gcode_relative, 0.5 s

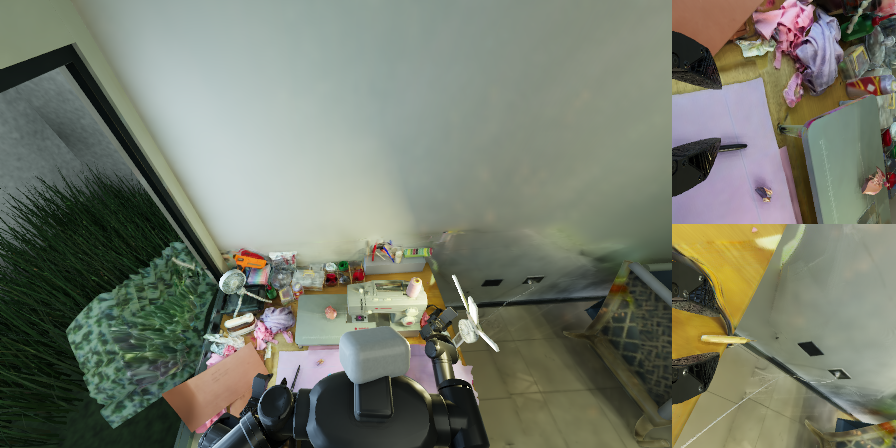R 488 -449 47, 56 -56 -61, -78 -62 -14, 36. L 167 349 101, 70 -16 -69, -22 -97 -1, 50. Camera -86 61 1338, 68 4 -73, 4 -100 -2

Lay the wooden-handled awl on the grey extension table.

T1 G91 G1 X3.3 Y-5.6 Z-7.2 A2.8 B-0.7 C-2.8 S35.5
T2 G91 G1 X0.0 Y0.0 Z0.0 A0.0 B0.0 C0.0 S50.4
